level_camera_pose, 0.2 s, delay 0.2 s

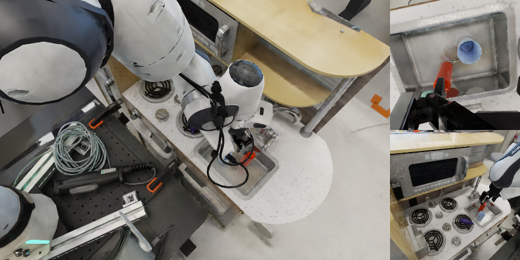R 106 787 349, 0 100 2, -57 -1 82, 88. Camera 899, 0 90 44, 100 0 0
R527697337500600502443499582088

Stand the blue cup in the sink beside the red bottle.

R525696336500600500443500582088
